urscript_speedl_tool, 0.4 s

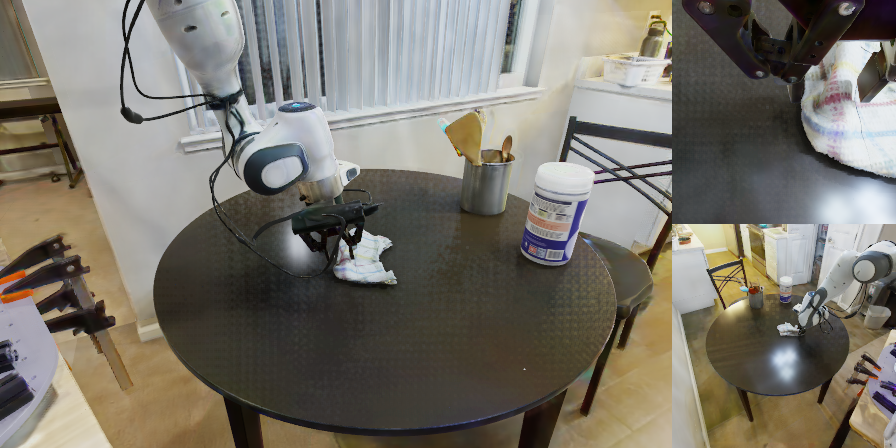R -5 463 724, 20 97 13, 98 -20 1, 45. Camera 506, -2 47 88, 100 3 0

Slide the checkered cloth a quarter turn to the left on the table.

speedl(in_tool([0.000, 0.000, 0.028, 0.00, 0.01, -0.01]), a=5)
rq_move(240)
